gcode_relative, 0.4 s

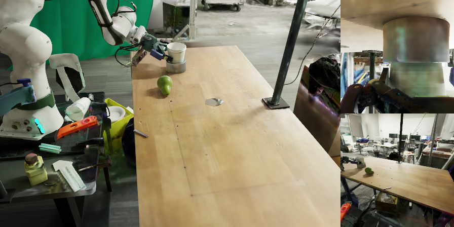R 538 327 66, 87 -36 -35, 38 92 0, 85. Camera 403 -874 612, 7 81 -59, 100 -9 0

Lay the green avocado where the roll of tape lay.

G91 G1 X-34.7 Y16.9 Z22.9 A1.8 B1.4 C-1.5 S85.0
